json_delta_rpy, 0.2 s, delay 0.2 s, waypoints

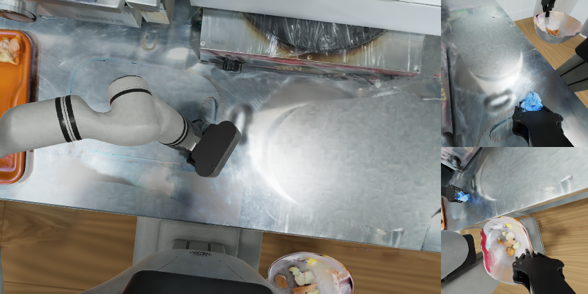R -57 -328 54, 9 48 -87, -16 -85 -49, 4. L 249 1 29, -18 -37 -91, -90 43 0, 36. Camera 278 15 808, -2 -4 -100, 12 -99 4

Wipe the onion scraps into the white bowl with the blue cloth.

{"right": {"position": {"x": 71.7, "y": -4.1, "z": 23.5}, "rotation": {"roll": 0.0, "pitch": -0.1, "yaw": 0.5}, "grip": 0.00}, "left": {"position": {"x": 0.0, "y": 0.0, "z": -0.3}, "rotation": {"roll": 0.0, "pitch": 0.0, "yaw": 0.1}, "grip": 0.00}}
